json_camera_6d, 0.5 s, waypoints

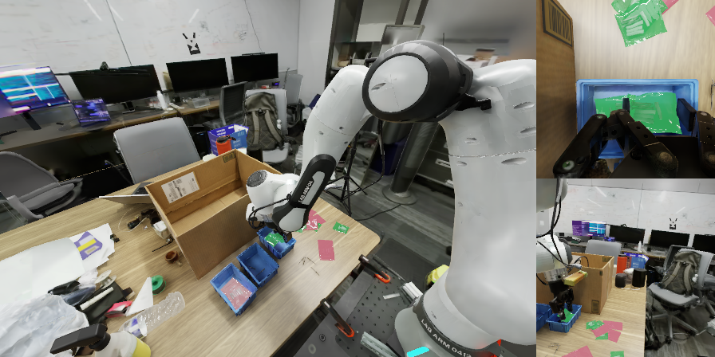R 55 239 817, 27 69 67, 65 38 -66, 55. Camera 738, -5 -81 -59
{"arm": {"position": [0.055, 0.239, 0.817], "rotation": [0.712, -0.611, 0.346, 0.649, 0.384, -0.657], "gripper": 0.055}}

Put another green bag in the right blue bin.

{"arm": {"position": [0.047, 0.261, 0.835], "rotation": [0.715, -0.609, 0.343, 0.655, 0.413, -0.633], "gripper": 0.016}}
